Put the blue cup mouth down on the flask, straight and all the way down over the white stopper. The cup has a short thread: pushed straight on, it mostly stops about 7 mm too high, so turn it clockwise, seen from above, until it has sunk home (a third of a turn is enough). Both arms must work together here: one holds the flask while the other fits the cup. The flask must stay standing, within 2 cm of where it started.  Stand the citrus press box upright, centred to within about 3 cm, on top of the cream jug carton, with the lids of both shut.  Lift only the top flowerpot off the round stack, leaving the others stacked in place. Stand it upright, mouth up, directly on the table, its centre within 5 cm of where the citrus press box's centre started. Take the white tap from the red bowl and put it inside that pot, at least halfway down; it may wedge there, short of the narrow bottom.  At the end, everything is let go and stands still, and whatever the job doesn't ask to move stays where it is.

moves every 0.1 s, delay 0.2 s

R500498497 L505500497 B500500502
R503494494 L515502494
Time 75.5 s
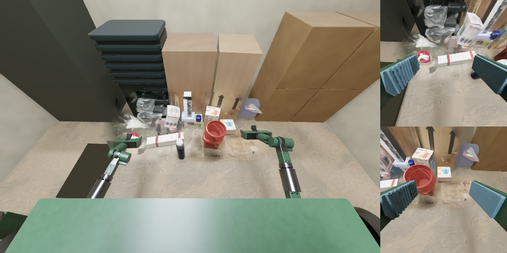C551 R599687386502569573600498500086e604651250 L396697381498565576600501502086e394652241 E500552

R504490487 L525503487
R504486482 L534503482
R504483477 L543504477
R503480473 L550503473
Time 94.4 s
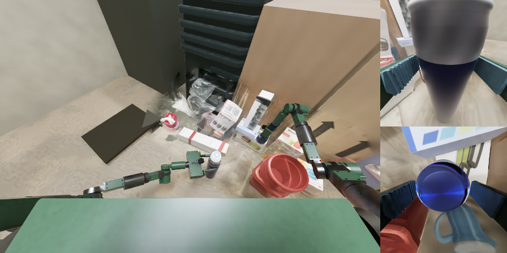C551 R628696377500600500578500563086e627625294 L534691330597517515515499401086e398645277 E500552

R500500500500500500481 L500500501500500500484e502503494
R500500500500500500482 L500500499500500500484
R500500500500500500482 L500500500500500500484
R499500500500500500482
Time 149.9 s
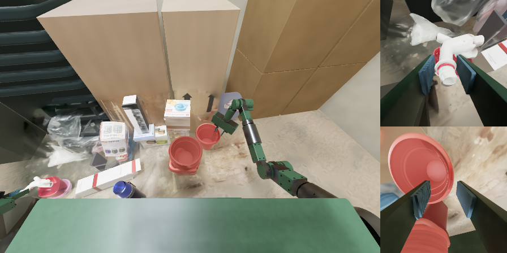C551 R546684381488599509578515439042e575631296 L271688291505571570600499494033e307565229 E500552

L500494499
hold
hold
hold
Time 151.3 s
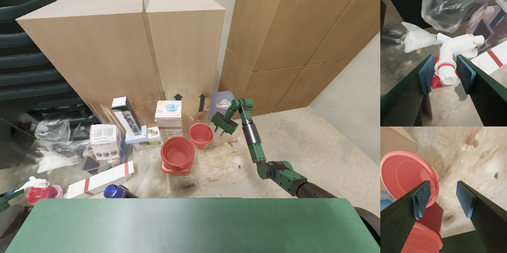C551 R546684381488599509578515439042e575631296 L270685290504571570600500494033e307562222 E500552

B500481482
B500481482
B500481483
B500481483
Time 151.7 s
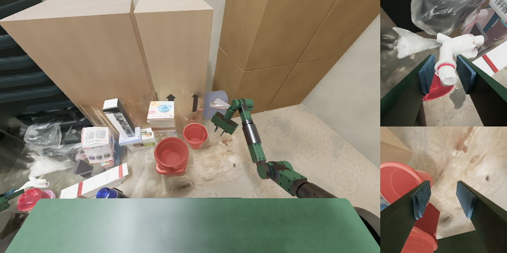C551 R546684381488599509578515439042e575631296 L270685290504571570600500494033e307562222 E500552

B500481483
B500481483
B500481482
B500481482
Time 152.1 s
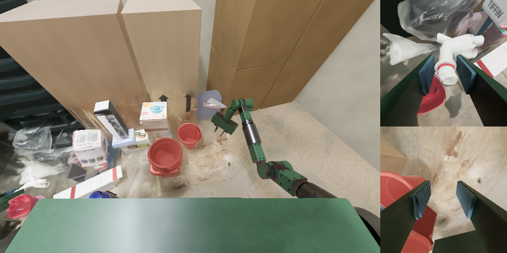C551 R546684381488599509578515439042e575631296 L270685290504571570600500494033e307562222 E500552

B500481482
B500481483
B500481483
B500481483
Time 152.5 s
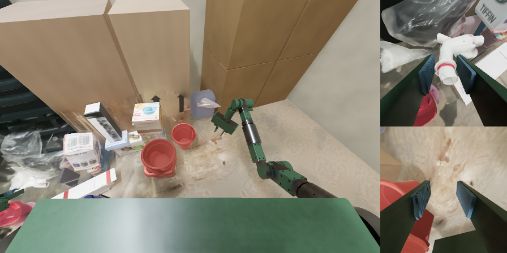C551 R546684381488599509578515439042e575631296 L270685290504571570600500494033e307562222 E500552

B500481483
B500486488
B500491492
hold
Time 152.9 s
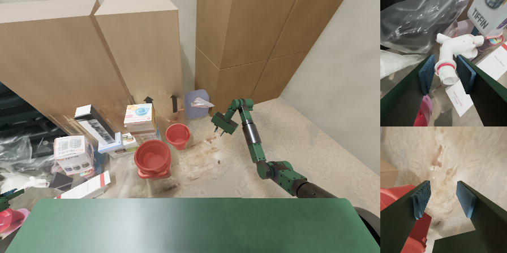C551 R546684381488599509578515439042e574631296 L270685290504571570600499494033e307562221 E500552

hold
hold
hold
hold
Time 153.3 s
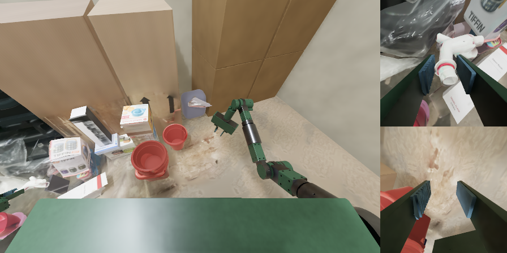C551 R546684381488599509578515439042e575631296 L270685290504571570600499494033e307562221 E500552

L506498499501500499490
L512496498501501498490
L525491496502503497490
L536487496503504497490
L546483495504505496490
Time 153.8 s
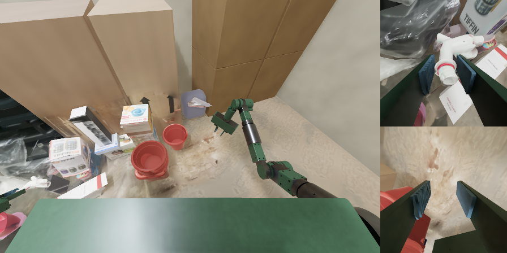C551 R546684381488599509578515439042e575631296 L277683290508569572600496492033e308560217 E500552

L553480495505506494490
L556479498505506494490
L558479501504506494490e511492469
L557480504504506494490e510495472
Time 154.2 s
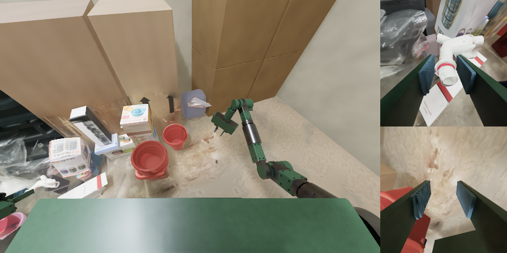C551 R546684381488599509578515439042e575631296 L299674288520563575598489483033e311555206 E500552

L556479508505507495490
L558480511505507495490
L557481512505506495490
L555481516504506494490
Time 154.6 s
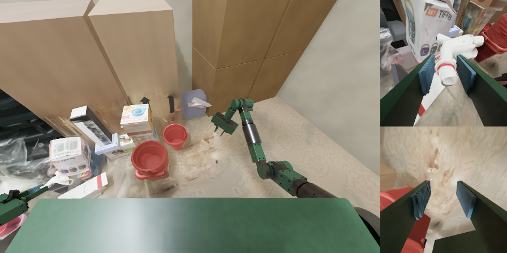C551 R546684381488599509578515439042e575631296 L325665291533556576594483471033e314552198 E500552

L555480521504507495490
L554480523503507496490e501509498
L553480525503506495490e500512499
L551478530504506496490
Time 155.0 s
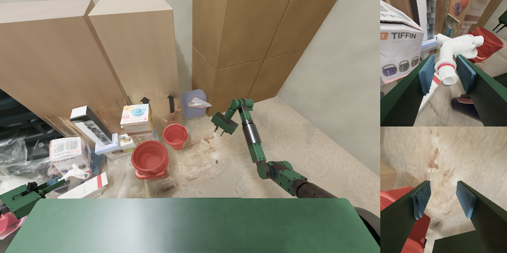C551 R546684381488599509578515439042e575631296 L350657299545549575589477461033e314553197 E500552

L550478531503506497490
L549478533501505497490
L547477535501505498490
L546476536501505499490
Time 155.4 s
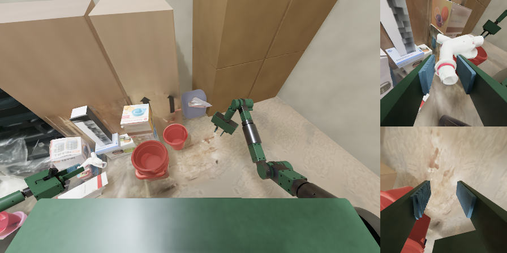C551 R546684381488599509578515439042e575631296 L371648312553544573585474454033e313559201 E500552

L545474536500504499490
L544472537500504500490
L543471539500503501490
L542470540499502502490
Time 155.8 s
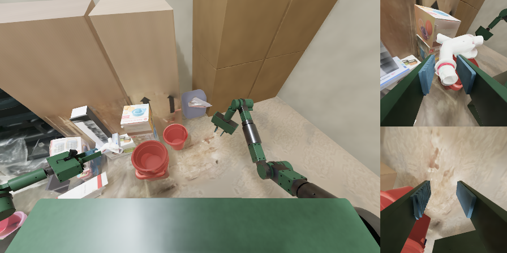C551 R546684381488599509578515439042e575631296 L391637327558544569581473448033e310569213 E500552

L541466541499502502490e498529556
L541465541498502504490e496512575
L542467540497502507490
L543466542496500508490
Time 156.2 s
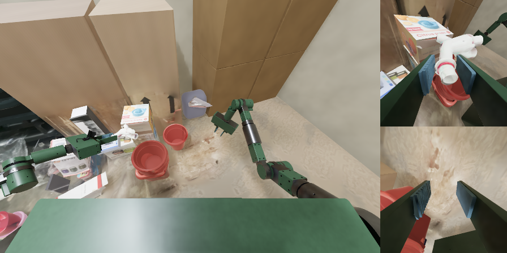C551 R546684381488599509578515439042e575631296 L409627342558550564581473448033e311583235 E500552

L547466543494499510490e534536602
L555472544492499513490e557537620
L558479542490498515490e575523624
L553498537489497515490
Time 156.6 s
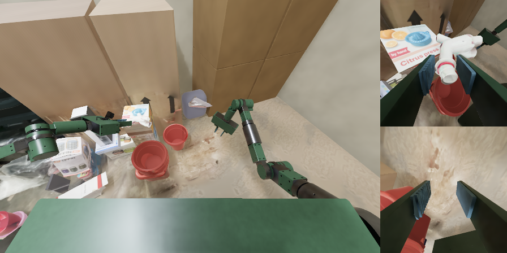C551 R546684381488599509578515439042e575631296 L426620358547566558586480453033e324592274 E500552

L547516533487496517490
L539533527487495517490e585515556
L533542524488495516490e581525534
L528552519488495513490
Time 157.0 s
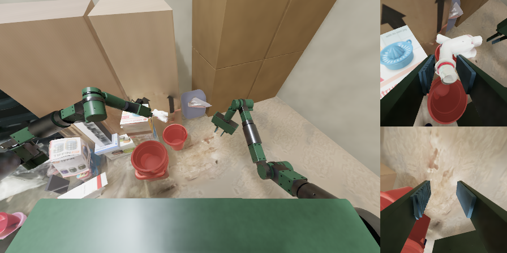C551 R546684381488599509578515439042e575631296 L445627373523586546593495463033e355598310 E500552

L523553518490496512490
L517555516491496512490e559523503
L515554515491497511490e561528497
L514549510492497508490
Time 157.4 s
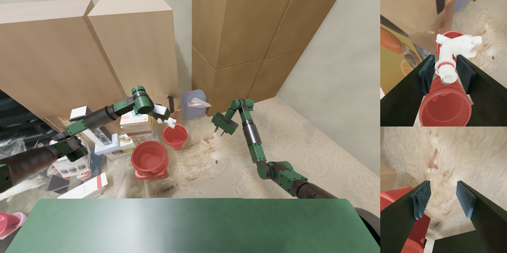C551 R546684381488599509578515439042e575631296 L454650382502595532595508469033e382605318 E500552

L510541510495497507490
L506527507497499505490e532511494
L505516504497499503490e527513491
L504509500
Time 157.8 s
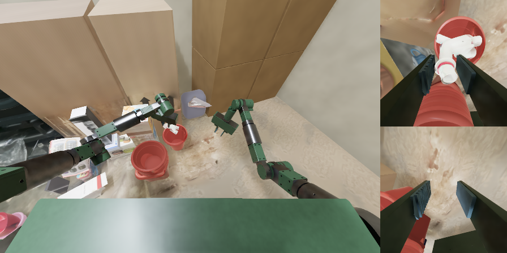C551 R546684381488599509578515439042e575631296 L457668387490597524594517472033e400611318 E500552

L502502500
hold
hold
L501506501
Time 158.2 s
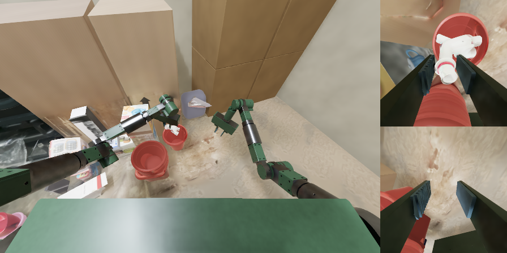C551 R546684381488599509578515439042e575631296 L458671387489597522595517472033e405614316 E500552

L503512501
L504523501
L504532502e514516486
L502536500e515519484
L502538498
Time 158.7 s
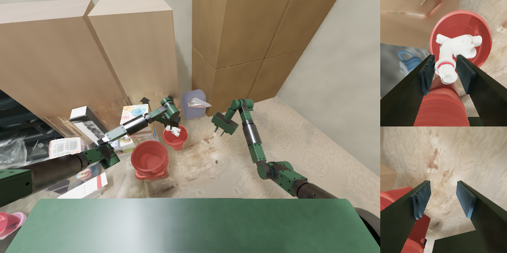C551 R546684381488599509578515439042e575631296 L459680388489597522595517472033e408616314 E500552

L501538499
L501538500
L501538499e513510489
L500537499e514509489
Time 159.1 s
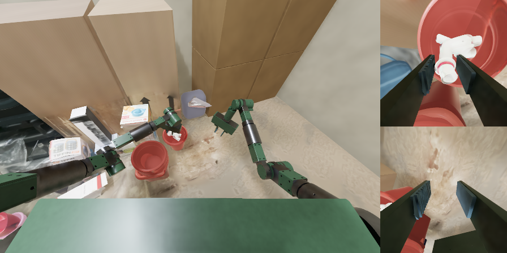C551 R546684381488599509578515439042e575631296 L460696388489597522595517473033e413621310 E500552

L501529499
L501521499
L501515500
L501512500
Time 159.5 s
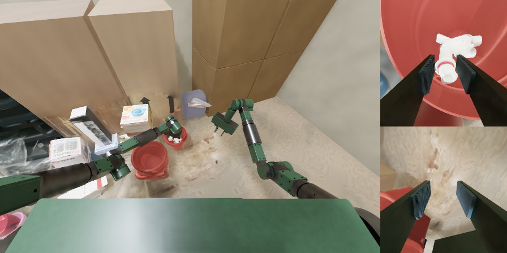C551 R546684381488599509578515439042e575631296 L460710387489597522595517473033e417623307 E500552

L500510500
L500510500
L500506500
hold
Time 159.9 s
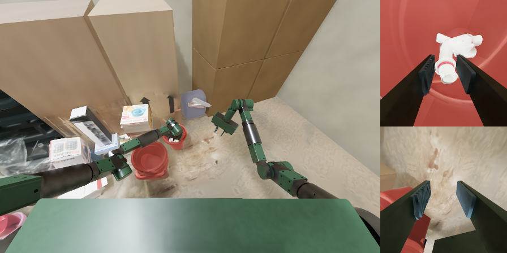C551 R546684381488599509578515439042e575631296 L460715387489597521595517472033e419623307 E500552

hold
hold
hold
L500500500500500500516
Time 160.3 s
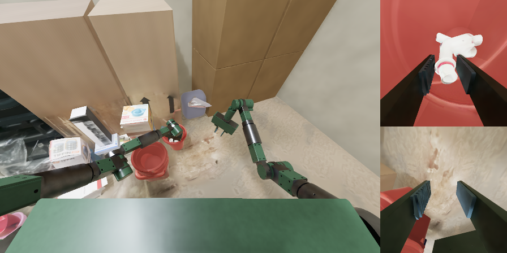C551 R546684381488599509578515439042e575631296 L460715387489597521595517472033e420623307 E500552

L500500500500500500516
L500500500500500500510
hold
hold
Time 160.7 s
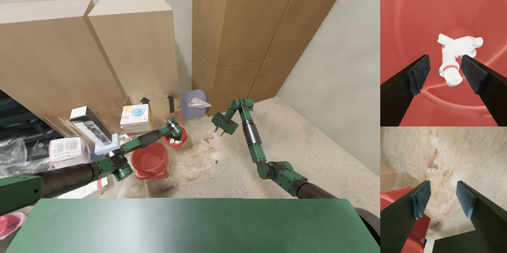C551 R546684381488599509578515439042e575631296 L460715387489597521595517472049e420623307 E500552

hold
L501494499
L502488498
L502484496
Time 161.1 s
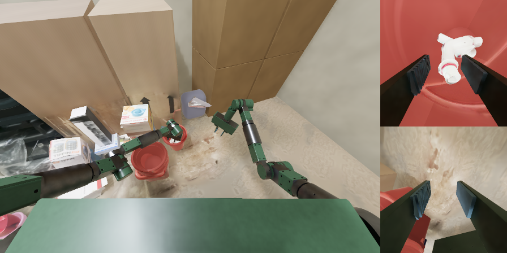C551 R546684381488599509578515439042e575631296 L460714387489597521595517472049e419623307 E500552

L501481495
L502473493
L503466492
L504459491
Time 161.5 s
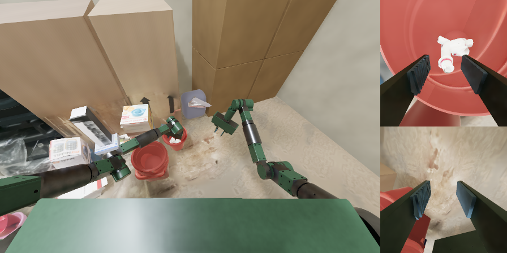C551 R546684381488599509578515439042e575631296 L462704385489597522595517472049e417624306 E500552

L505453489e497504497
L504459491e500503497
L504466492
L503476494
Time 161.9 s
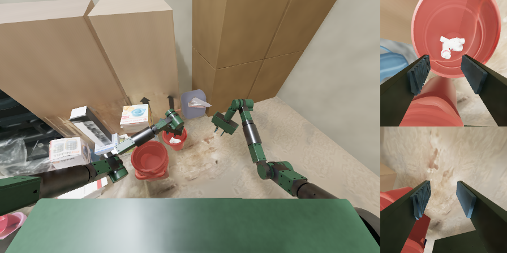C551 R546684381488599509578515439042e575631296 L463686381489597522595517473049e414625306 E500552

L502485497
L501493499
hold
hold
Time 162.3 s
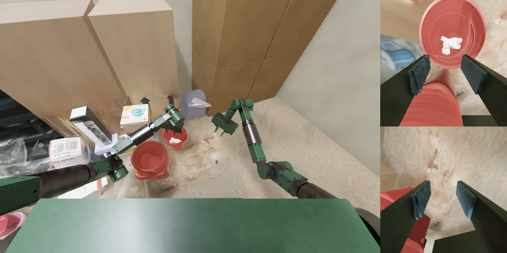C551 R546684381488599509578515439042e575631296 L464679379489597522594517472049e414624306 E500552

hold
hold
hold
hold
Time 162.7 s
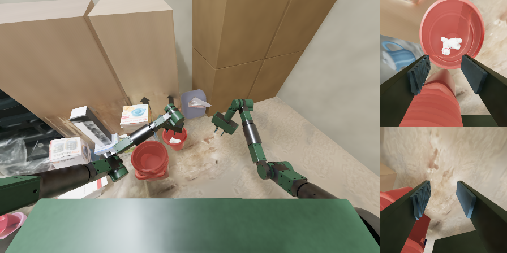C551 R546684381488599509578515439042e575631296 L464679379489597522594517472049e414624306 E500552

hold
hold
hold
hold
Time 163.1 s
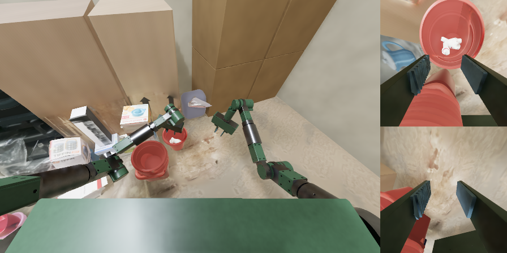C551 R546684381488599509578515439042e575631296 L464679379489597522594517472049e414624306 E500552

hold
hold
hold
hold
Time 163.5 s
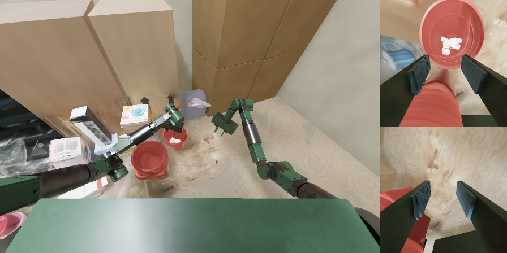C551 R546684381488599509578515439042e575631296 L464679379489597522594517472049e414624306 E500552

done
